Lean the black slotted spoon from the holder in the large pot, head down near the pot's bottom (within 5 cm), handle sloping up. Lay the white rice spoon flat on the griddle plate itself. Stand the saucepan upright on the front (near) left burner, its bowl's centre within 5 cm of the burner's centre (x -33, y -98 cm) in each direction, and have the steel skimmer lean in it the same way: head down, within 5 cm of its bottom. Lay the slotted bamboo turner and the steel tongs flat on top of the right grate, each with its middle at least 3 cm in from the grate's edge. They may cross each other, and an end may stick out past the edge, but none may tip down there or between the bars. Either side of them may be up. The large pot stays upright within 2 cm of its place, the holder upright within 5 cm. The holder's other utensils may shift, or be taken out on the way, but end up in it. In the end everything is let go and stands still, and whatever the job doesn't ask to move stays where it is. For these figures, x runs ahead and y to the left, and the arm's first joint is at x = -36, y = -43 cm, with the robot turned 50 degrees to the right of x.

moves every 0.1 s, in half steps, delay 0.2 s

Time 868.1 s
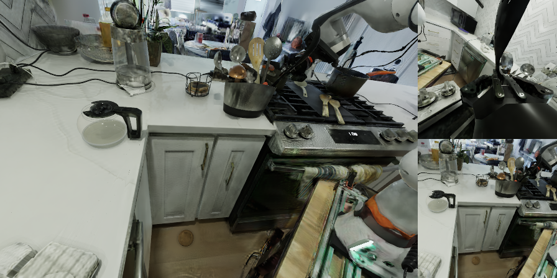C539 R577548419432520429429460557011e634486363

R532334478
R532346484503504499490
R540382503508506495490
R547412518514506491490
R563444542524508482490
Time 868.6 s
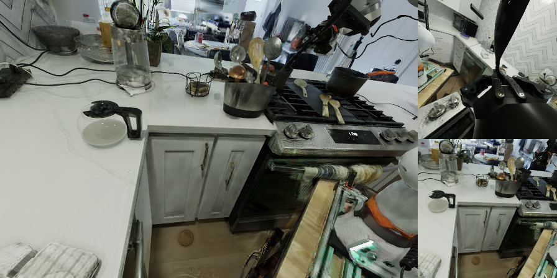C539 R584520415433524430427460556010e638479353

R580468559532508474490
R600484575540508464490
R612488588548508461490
R617494601553508458490
R617498612558506456490
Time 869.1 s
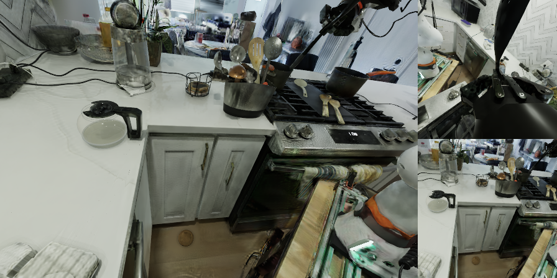C539 R597510421435545439424462553010e640478350

R620500617558506456490
R621502620558504456490
R625502621558504456490
R628504623558504456490
R633504622557504453490
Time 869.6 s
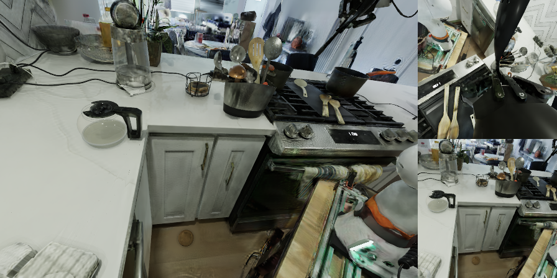C539 R620508438450579465417469547010e642478351

R633504620557502453490
R634504619557502453490
R634504614556502455490
R636508609553500456490
R638514603551500458490
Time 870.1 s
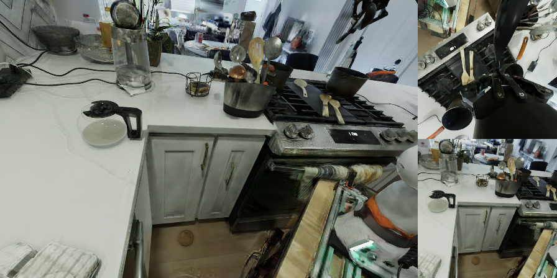C539 R647508460477597499412480544010e643478350

R638520598550500459490
R636524598548500459490
R635526595546498460490
R633528594543498461490
R633530594541498460490
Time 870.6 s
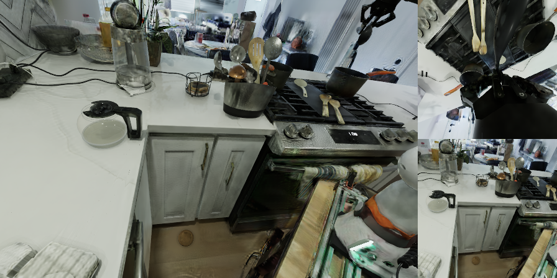C539 R675509482506594532411491544010e643476347

R635530600541498460490
R639532606541500460490
R644534610540500458490
R647534613540502458490
R646534615538502457490
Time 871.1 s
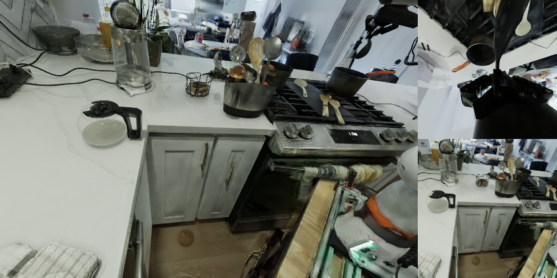C539 R701512500528577557412498547010e645478351

R634528608535502460490
R624522602532502461490
R597512587527500470490
R574506574522500476490
R546498552515500484490
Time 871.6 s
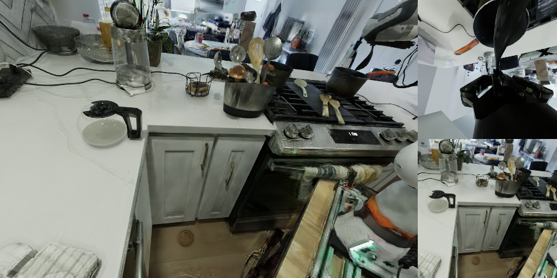C539 R725518516545554570414506551010e649488365

R526494538511498489490
R514490525507498494490
R511492517506498496490
R510494513
R510500513
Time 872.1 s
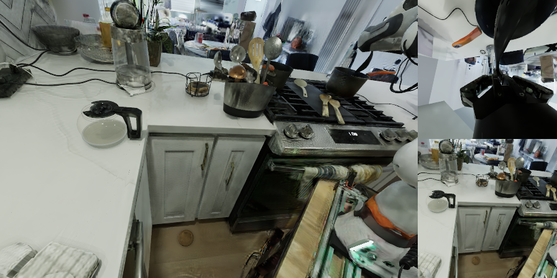C539 R732519523549547573415509551010e652496372

R509502510
R507504509
R502502505
hold
hold
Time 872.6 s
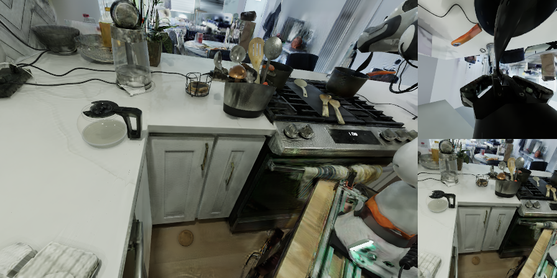C539 R733519524550545574415509552010e652497373

R496498499
hold
hold
hold
hold
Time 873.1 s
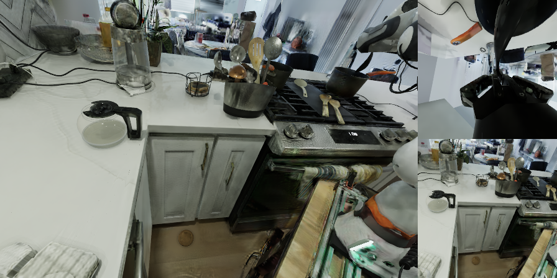C539 R733518525550544575415510551010e653498374

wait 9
R502518501497500501490
R505536504495500502490
R511570515493500506490
R517598524491502507490
R523628535488502508490
R526644542488502508490
R526636544489502506490
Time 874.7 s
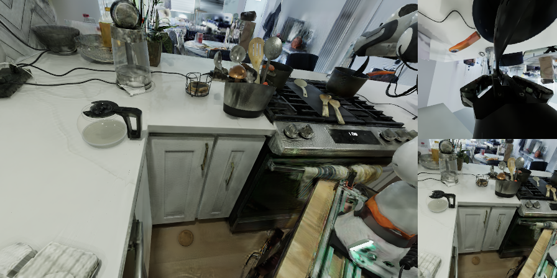C539 R733528525548548573414508551010e654500375

R526624544492502505490
R522598538492500503490
R516578532
R511558526
R508546523497500501490
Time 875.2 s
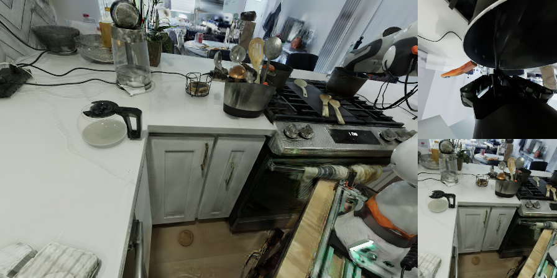C539 R736553529546556569414507551010e658510382

R505528519
R504516517
R505512515
R503512514
R503510514
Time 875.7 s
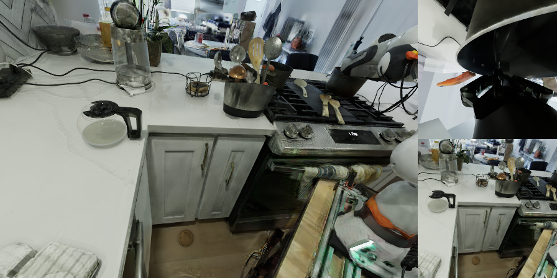C539 R737559530545557569414507551010e659515384

R503510514
R504510512
R503506510
R502502505
hold
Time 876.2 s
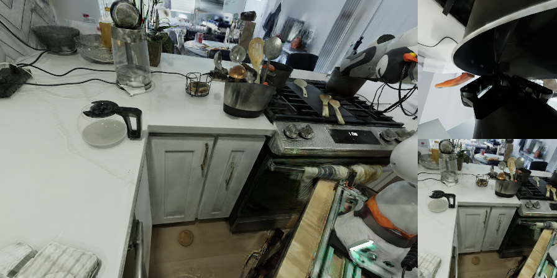C539 R737560532545557569414507551009e660516384

hold
hold
R501496498
R501496498
R501498498
R501498498
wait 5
R498498499500500500536
R498498499500500500536
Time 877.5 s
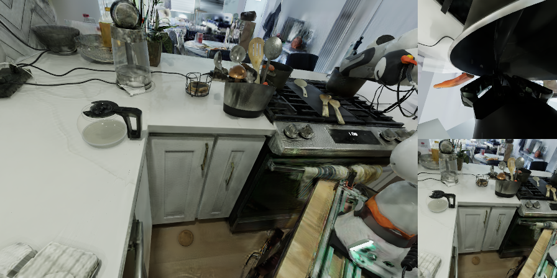C539 R738560532545557569414507551009e660518385

R498498499500500500535
R498500499500500500526
R499502497500500500516
R499502497500500500507
hold
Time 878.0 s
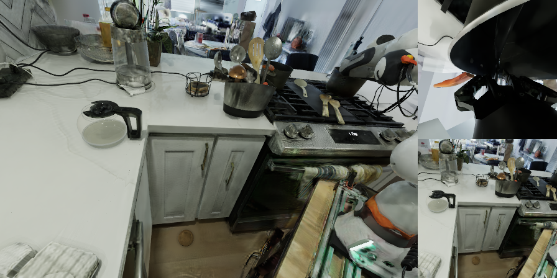C539 R738560532545557569414507551042e660518385

hold
hold
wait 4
R491486486
R484472475
R466448455
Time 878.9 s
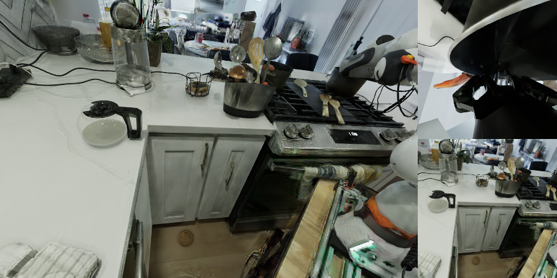C539 R738561532545557568414507551045e660517384

R452430436
R427416422497506507500
R407410413492510514500
R382412411489518522500
R365418411485522528500
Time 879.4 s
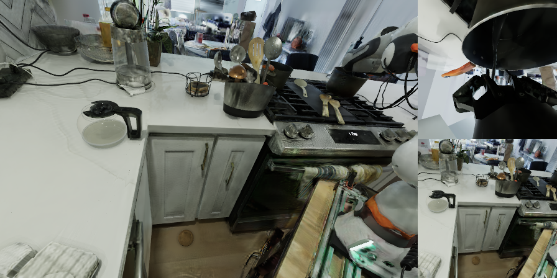C539 R732549526546556569415508552045e653506379

R354432411483526532500
R349444414484528535500
R346468415484532537500
R348486417482534536500
R346506421482536536500
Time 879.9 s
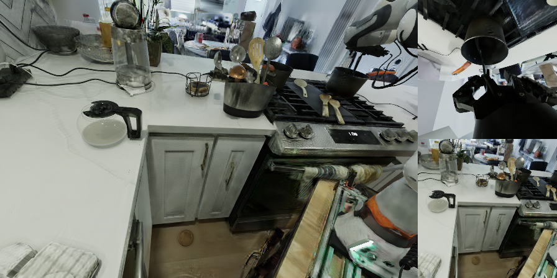C539 R703533512544570557423496564045e636488365

R348516426483536534500
R350520429483538534500
R351520429483538532500
R353518432483538532500
R352514434485538533500
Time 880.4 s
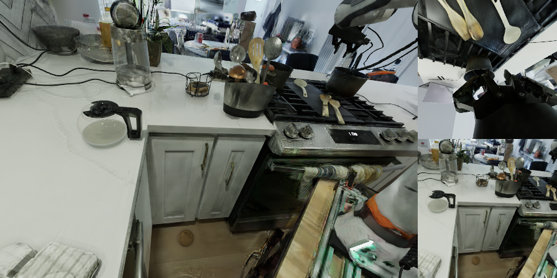C539 R675536500535584540439488578045e629482356

R349512435485538533500
R346510438484538535500
R341514445484536535500
R341516451486536535500
R343524463486536531500
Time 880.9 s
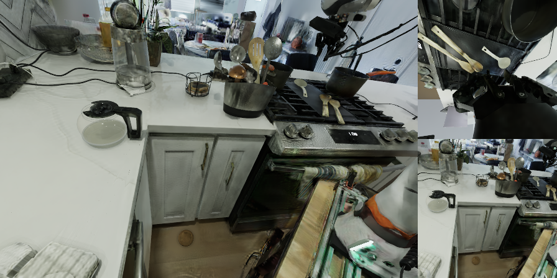C539 R646542488522595524460486591045e625480351

R344530470486536531500
R361532482488532525500
R380536494489530522500
R412532505490524513500
R434526511493520508500
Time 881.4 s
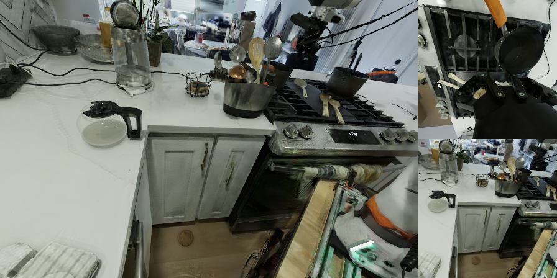C539 R616549479503599513481488597045e621480350

R462512515495514502500
R479502515497510501500
R490494513498506499500
R495492513499506497500
R497492514499506497500
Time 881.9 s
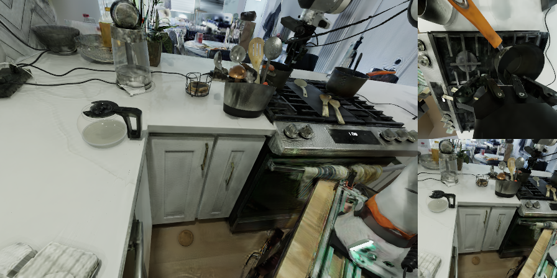C539 R606554479498600509489491599045e619482352

R498492512499506497500
R499494514
R499496513
R501500509
R500500504
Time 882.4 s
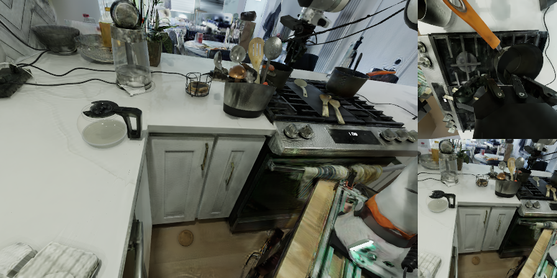C539 R605553479499600509491491599045e618483353

hold
hold
hold
hold
hold
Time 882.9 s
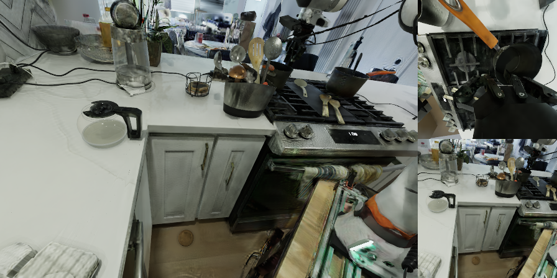C539 R605553480499600509492491599045e618484355

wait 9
R502514501
R502530505500498500500
R503552510
R502570518500496500500
R502574522
R503574527504496501500
R503564527504496500500
R501554526506496500500
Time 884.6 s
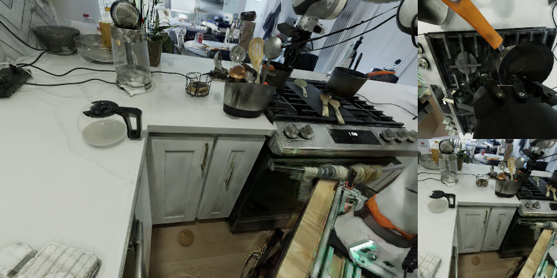C539 R605562480499600506492494599045e617485356

R501538524506494500500
R500524522506494500500
R501514520504496500500
R501510520504496500500
R501510520504496500500
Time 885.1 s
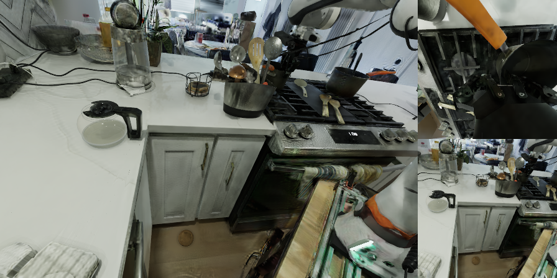C539 R605568480499600506492494599045e616486357

R501510520504496500500
R502510518
R501508513
R501506509
R500500506
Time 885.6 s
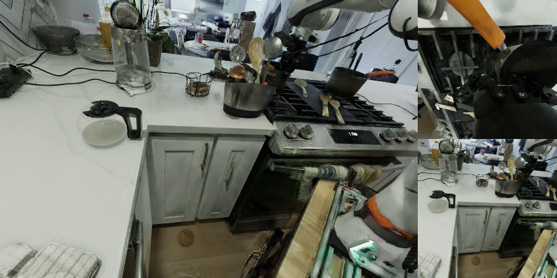C539 R605569482499600508490492599045e616487357

R500496504
R501494503
R501496503
hold
hold
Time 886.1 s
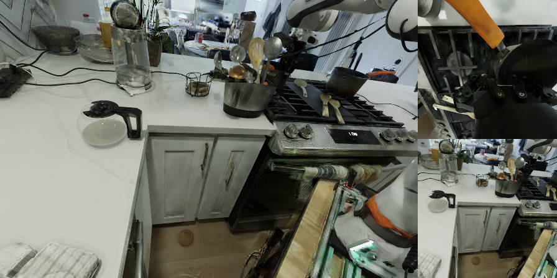C539 R605569483499600509490491599045e615487358

hold
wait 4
R500498496499500502460
R500498496499500502460
R501498496500500500460
R501498496500500500468
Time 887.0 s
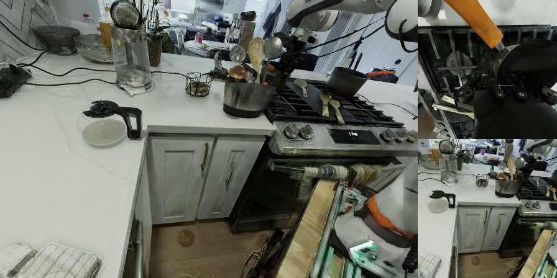C539 R605569483499600509490491599036e615487358

R500500496500500500478
R500500496500500500488
hold
R500500496
R500500496
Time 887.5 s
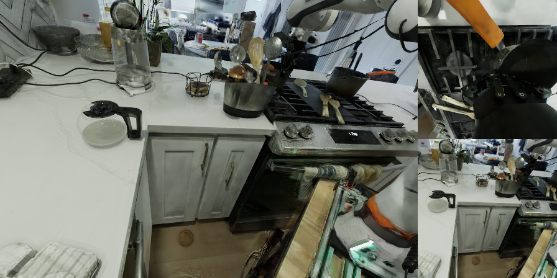C539 R605569483499600509490491599004e616487358

R500500496
R500500496
R500500496
R500500496
R501486496500498500496
R505474498500496500496
R511470500500486500496
R518466503500478500496
R522462504500468500496
R527456508500462500496
R531456493502458501496
R534456479504456501496
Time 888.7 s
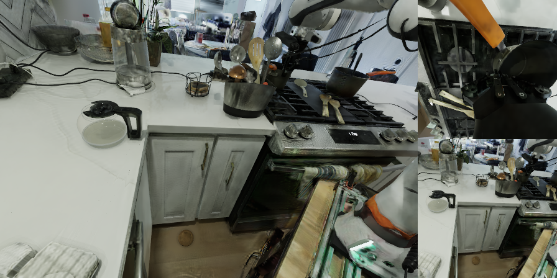C539 R608568482499600507477493597004e617486357

R540458447504450501496
R545462417503446503496
R547464390505446504496
R545466374507450505496
R535468361509460505496
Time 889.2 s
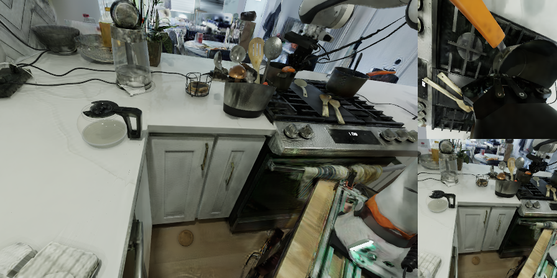C539 R616565475498600504453495588004e622482352

R522472354508468507496
R516474354510476508496
R513474357510482506496
R508474379512486507496
R505474399512492507496
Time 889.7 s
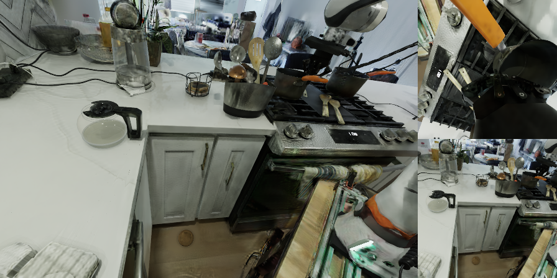C539 R625565451497600501436497577004e637472333

R500484434515496506496
R501498464514498503496
R500508489514500501496
R502514507513502501496
R502510516513504501496
